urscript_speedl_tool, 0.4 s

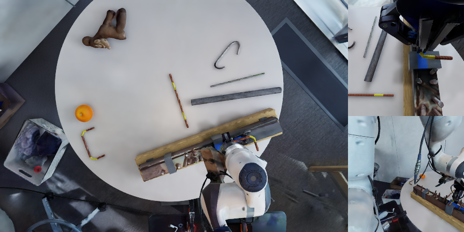R 186 937 -232, 1 100 -1, 32 -1 -95, 8. Camera 1100, -1 99 -13, 100 1 0

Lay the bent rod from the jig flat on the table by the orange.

speedl(in_tool([-0.105, -0.034, -0.076, 0.01, 0.01, -0.30]), a=5)
rq_move(255)
